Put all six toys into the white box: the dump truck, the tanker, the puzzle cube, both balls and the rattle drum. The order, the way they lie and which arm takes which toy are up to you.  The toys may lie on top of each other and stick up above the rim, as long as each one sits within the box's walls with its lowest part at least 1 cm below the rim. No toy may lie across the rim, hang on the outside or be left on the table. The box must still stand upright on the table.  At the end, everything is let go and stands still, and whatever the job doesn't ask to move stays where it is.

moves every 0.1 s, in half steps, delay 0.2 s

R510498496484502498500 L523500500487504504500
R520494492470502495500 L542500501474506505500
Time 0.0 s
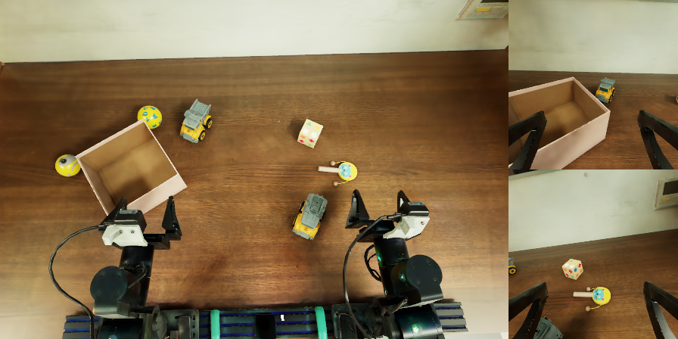C569 R567656299496511599599515502095 L447654294501510599600493500095

R526474489465502495500 L562490501469506508492
R524444490472500494500 L561464502476500510492
R521446490472496494500 L558466505476496510493
R524452490470496493500 L555470508474490508500
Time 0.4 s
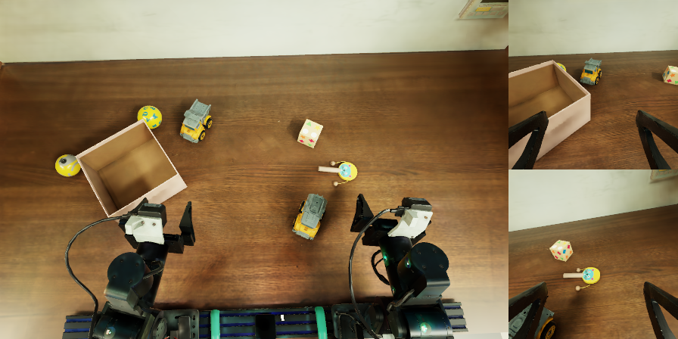C569 R571661297501534594599513494095 L458659293511530595599497489089

R527452490470494493500 L558470511476490507494
R527452490469492491500 L565468512477492503495
R528452492470492490500 L571468512477492500500
R528452495470490490500 L578468511477496500500
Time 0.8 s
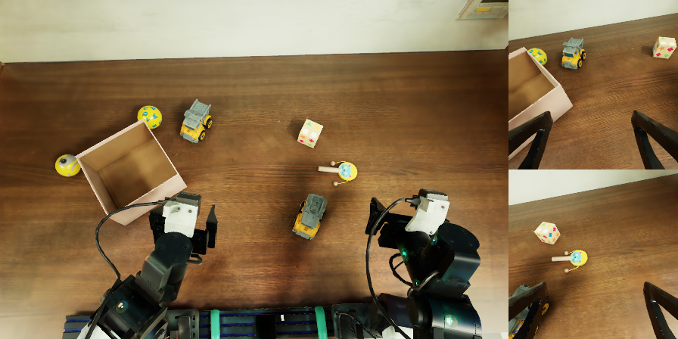C569 R578660293505560580599509487095 L472661293511554584599505484080

R535454496472492488500 L583472511477496497500
R541456496470492487500 L588472510476498495500
R530462502483492488500 L565472509487496493500
R531462500483492488500 L569476508486500491500
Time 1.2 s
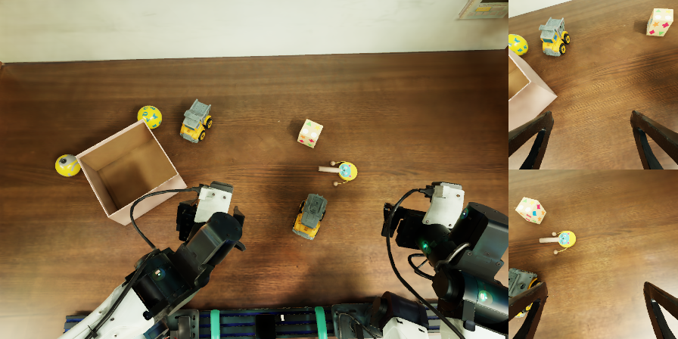C569 R583658289506576565599505485095 L483662293508569572598509481080

R535464493476494487500 L578480505477504494500
R547460493469498485500 L598486505469506497500
R552462494468498484500 L605488504468508495500
R554466492466500483500 L607490501468508495500
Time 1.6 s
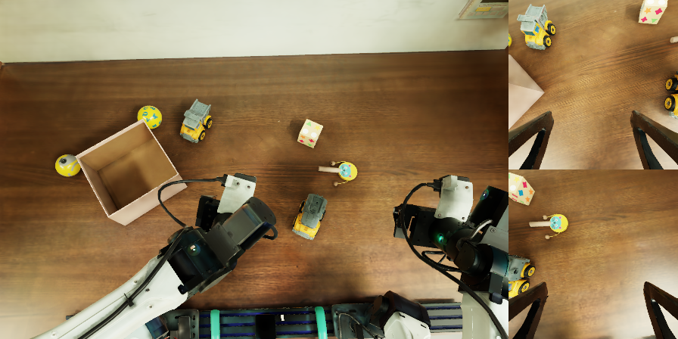C569 R587656287505587550599502487095 L492662293505578562597511479080

R552468491465500481500 L608490498468508495500
R540472498478500483500 L608492498465508495500
R530472505493500484500 L608496498465508495500
R520474506502498487500 L609498497465508495500
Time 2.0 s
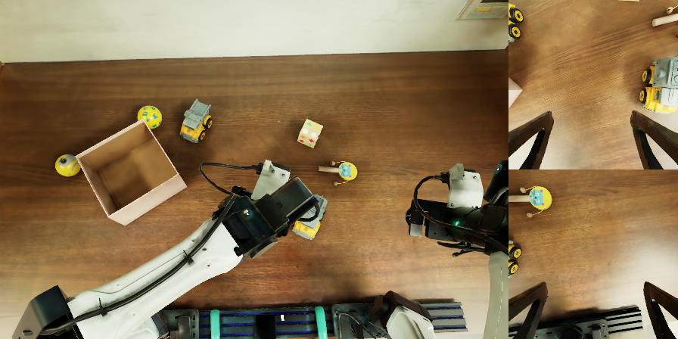C569 R593655284507596528599496487095 L506664294502590544596511473080

R514476506504498490500 L606502494463510497500
R513476507506498492500 L581498494476508493500
R510476507504498493500 L572500494479506493500
R507480507504498496500 L564496491479506496500
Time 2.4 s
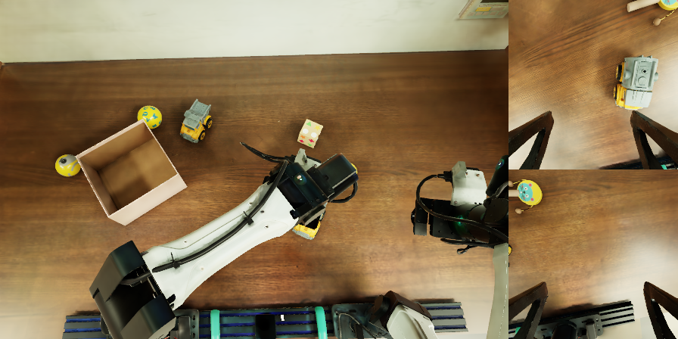C569 R595655284511596525599492487095 L521666294500597525594508468080

R504488504 L569500494480506497500
R501496501 L557502492483506497500
L550502494484506496500
L541502496487506496500
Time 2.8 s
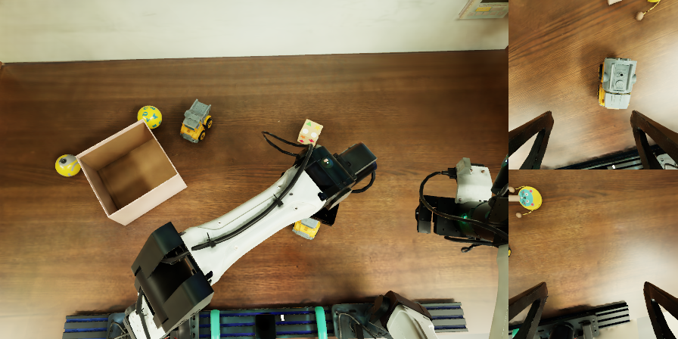C569 R596652285513596527599490488095 L528667294499599513594505465080

L537504498489506497500
L533504499489506497500
L531504500490506496500
L531504500490506496500
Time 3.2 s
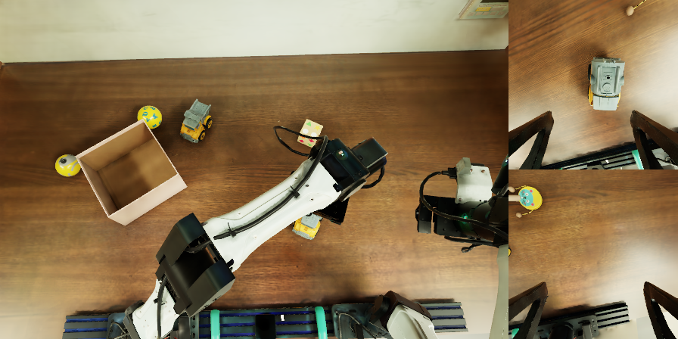C569 R596652285513596527599490488095 L533669294498600506593504464080

L527504502490506498500
L521502502493504499500
L517500503496504496500
L513496502
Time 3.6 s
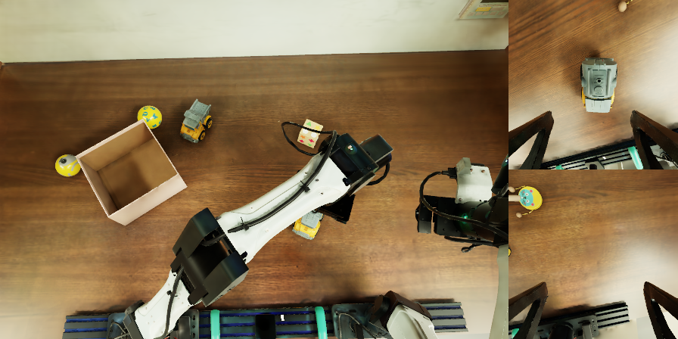C569 R596652285513596527599490488095 L536671294497600500592503462080

L511494503
L511494503
L511494503
L507496501
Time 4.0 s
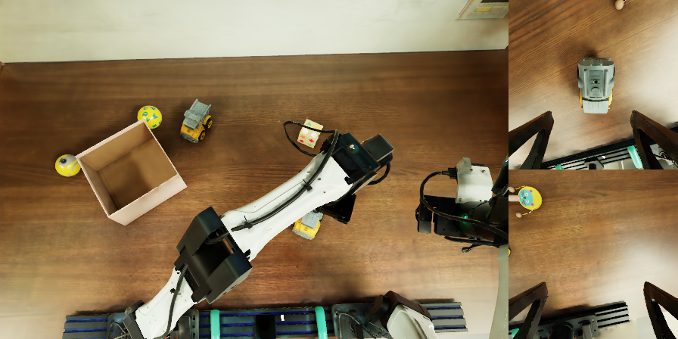C569 R596652285513596527599490488095 L536671294498600499592502461080

hold
hold
hold
hold
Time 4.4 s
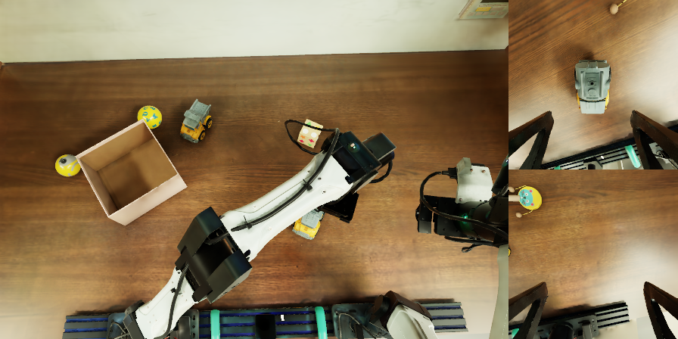C569 R596652285513596527599490488095 L537670294500600499592500461080

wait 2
L496522493
L490544487
L482566481500502503500
L482560479
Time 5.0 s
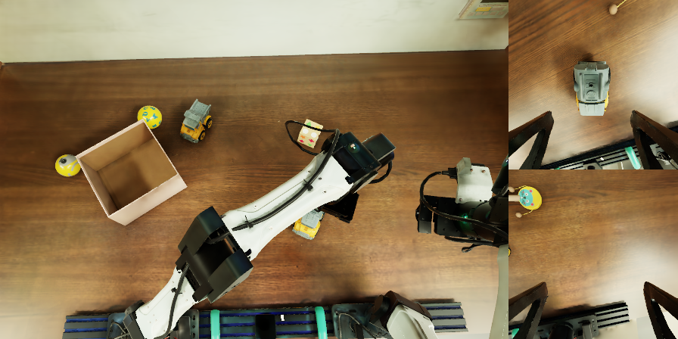C569 R596652285513596527599490488095 L538673294499600499592500461080

L490540487
L494526491504502496500
L499504496504502496483
L497490494504502496483
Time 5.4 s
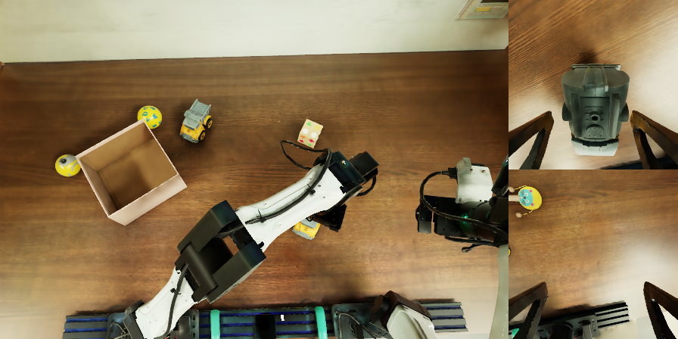C569 R596652285513596527599490488095 L536688292497600497592502460080

L499484496504502496492
L497484494
L499482496
L499482496
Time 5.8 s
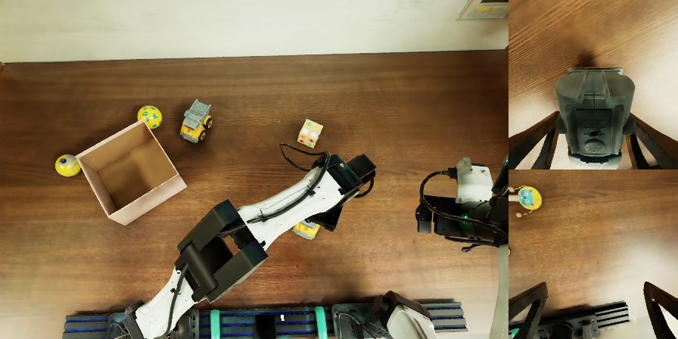C569 R596652285513596527599490488095 L536690292497600497592502460064

L500480497504502496460
L503482497503502497460
L503488497501502499460
L503494497501500499460
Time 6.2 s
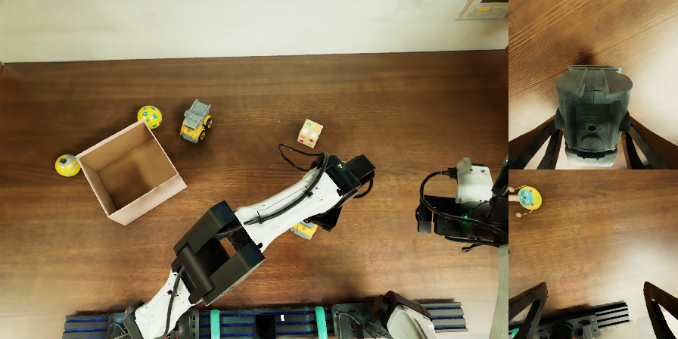C569 R596652285513596527599490488095 L535688292498600498592501460056

L501496499501500499460
L501458501
L503422506501496499490
L484414515504490496490
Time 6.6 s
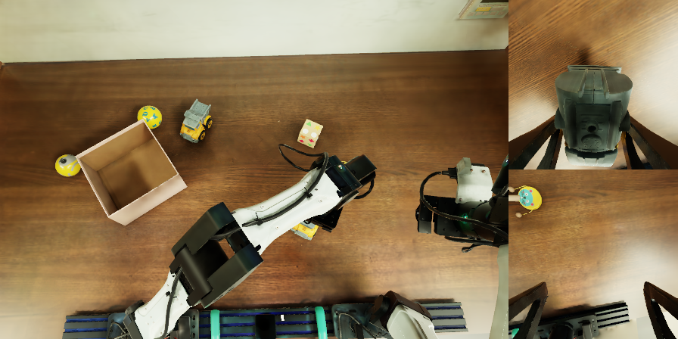C569 R596652285513596527599490488095 L535687291498600498591501459056

L469424528507486490490
L450448526506482494490
L430464526500478500490
L421476525497474503490
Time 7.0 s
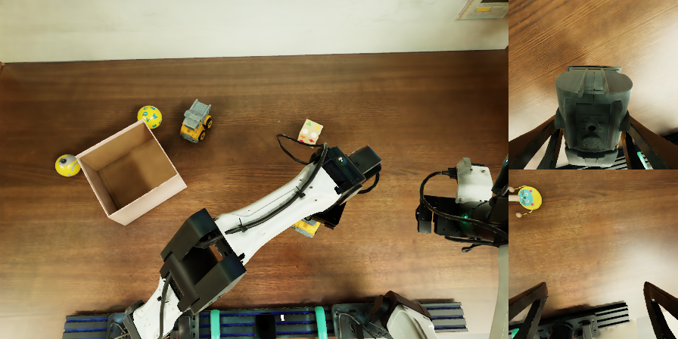C569 R596652285513596527599490488095 L533675292501600500592499460056

L419478523497472503490
L418474522499470501490
L419472523499470499490
L418476522497472500490
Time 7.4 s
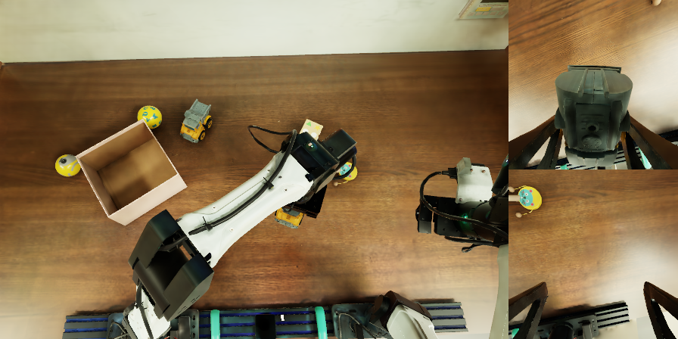C569 R596652285513596527599490488095 L522669295502600501596498471056

L418480522497472500490
L418484519497472500490
L418486519497472500490
L418486519496472499490
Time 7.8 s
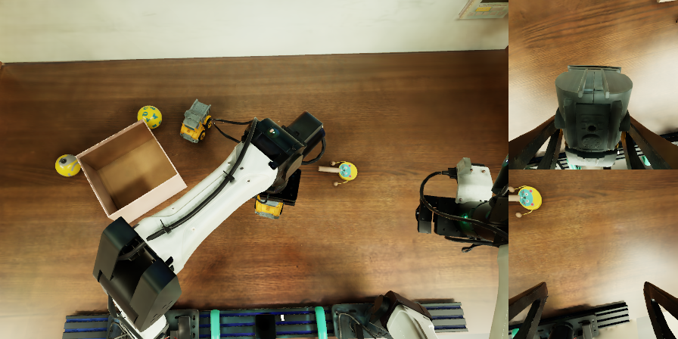C569 R596652285513596527599490488095 L509664299503600503599497483056

L418486519496472499490
L416488517496472499490
L418488516494474497490
L419490515494476497490
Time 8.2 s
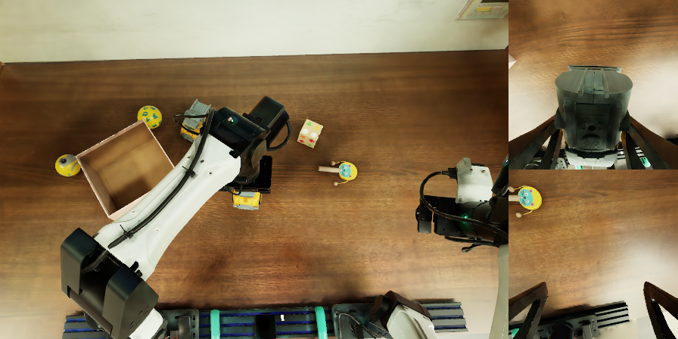C569 R596652285513596527599490488095 L496660303504600505600496497056

L421492516494476497490
L422492515494478497490
L422490517494478497490
L423488519493478496490
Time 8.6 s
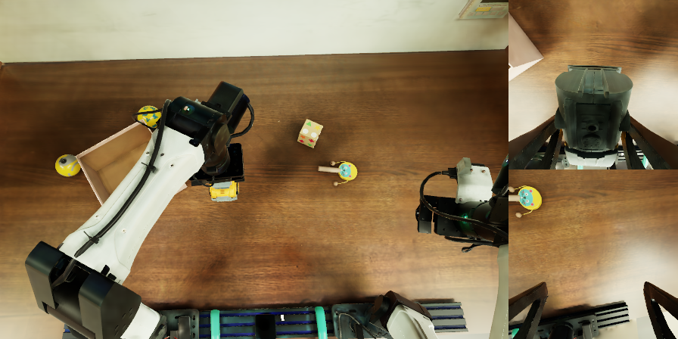C569 R596652285513596527599490488095 L483657306505600506599494512056

L425482526494478494490
L427474534497478494490
L427478540501478493490
L427492537500478494490
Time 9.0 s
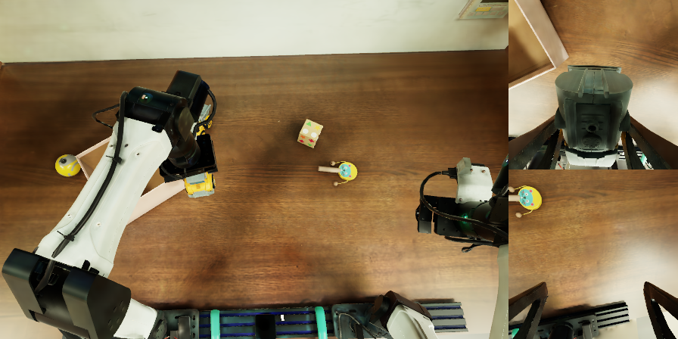C569 R596652285513596527599490488095 L469654309505600504597494525056

L423506533497480494490
L423508533494480494490
L422508534494480494490
L426510533493480493490
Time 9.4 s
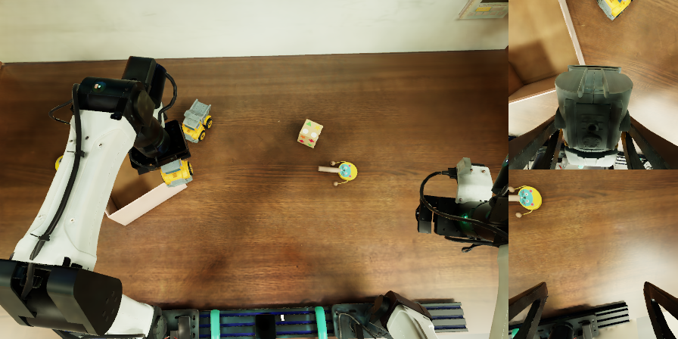C569 R596652285513596527599490488095 L457651313506600507593491537056

L449512525494486494490
L456512524494488494490
L457512522494488494490
L456514524496488493490
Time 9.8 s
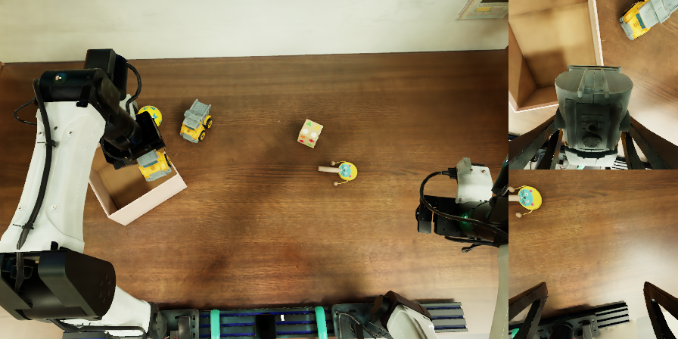C569 R596652285513596527599490488095 L445650316507599508588490546056

L459514521494488494490
L469518519494490494490
L476522518494490494490
L477524517494490494490
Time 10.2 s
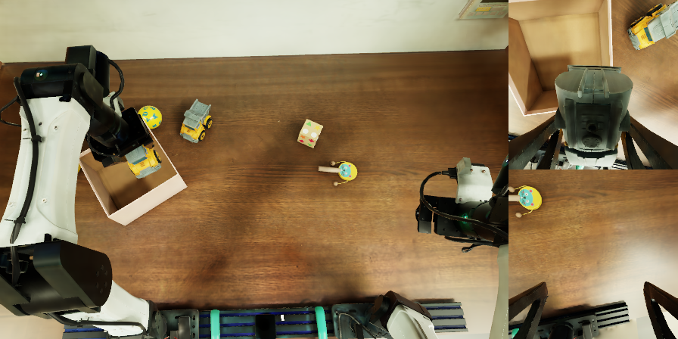C569 R596652285513596527599490488095 L439650318507599508585489551056

L477526517493490493490
L477528517493490493490
L477528520494490494490
L480524520496490496490
